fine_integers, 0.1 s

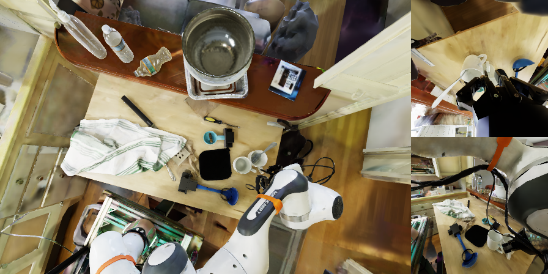R 530 -399 126, 4 42 -91, -99 11 1, 27. Camera 486 -137 989, 10 5 -99, 42 -91 0
52954,-39864,12613,-18575,20885,4201,2675

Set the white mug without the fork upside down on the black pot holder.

52601,-40075,12288,-19578,19924,4475,2699
